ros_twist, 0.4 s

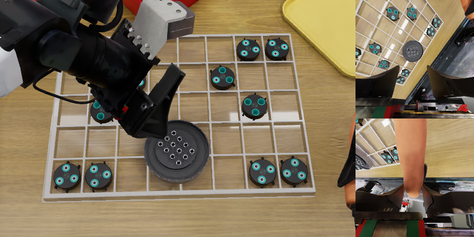R 181 -251 111, -3 24 -97, -28 -93 -22, 50. L 265 56 163, 13 -58 -81, -78 -56 28, 84. Camera -1 -3 698, 43 3 -90, 3 -100 -2

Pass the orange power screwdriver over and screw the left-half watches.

right_twist: {linear: {x: 0.049, y: 0.091, z: 0.075}, angular: {x: 0.50, y: -0.03, z: -0.08}}
right_gripper: {position: 0.009}
left_twist: {linear: {x: 0.007, y: 0.012, z: 0.021}, angular: {x: -0.18, y: -0.31, z: -0.34}}
left_gripper: {position: 0.085}
